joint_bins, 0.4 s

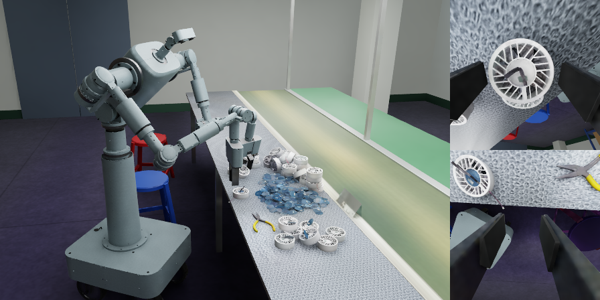R joints -2 86 -145 85 -143 107 26, 481 -139 135, 0 0 -100, 52 -85 0, 43. L joints -156 -100 132 -89 -10 124 -14, 413 197 49, -21 14 -97, -54 -84 0, 88. Camera 999 -1675 866, -32 88 -34, 94 34 0

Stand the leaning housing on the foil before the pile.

128 128 128 128 128 128 128 125 129 129 128 129 128 126 128 254
